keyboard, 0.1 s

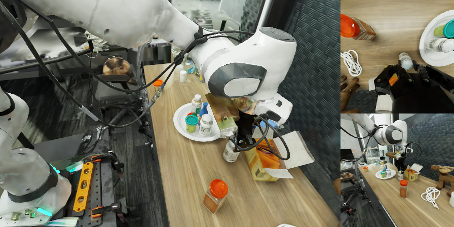R 204 471 349, 0 100 0, -11 0 99, 39. Camera 549, 0 69 72, 100 0 0

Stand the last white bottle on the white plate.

> a1 r13 w7 x39
